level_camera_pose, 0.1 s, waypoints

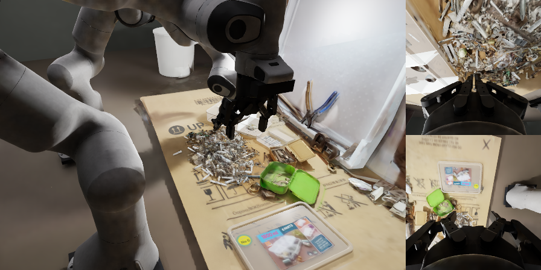R 108 345 570, -3 100 -1, -90 -3 -44, 85. L 66 619 1075, -33 87 38, -75 1 -66, 5. Camera 647, 0 53 85, 100 0 0
R527586392497600499410497456085 L516655519467587538425501434005

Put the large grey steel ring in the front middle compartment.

L518640521471591530428500431000
